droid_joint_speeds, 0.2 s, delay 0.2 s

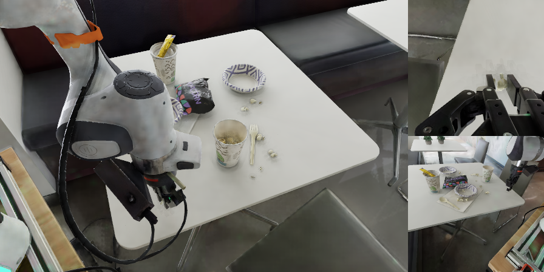R joints -5 12 -12 -162 18 174 -37, 332 -134 38, 0 -1 -100, -3 100 -1, 22. Camera 185 -433 637, 44 49 -75, 75 -66 0

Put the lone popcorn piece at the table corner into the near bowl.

[0.00, -0.01, -0.01, 0.00, -0.02, -0.01, 0.02, 0.75]
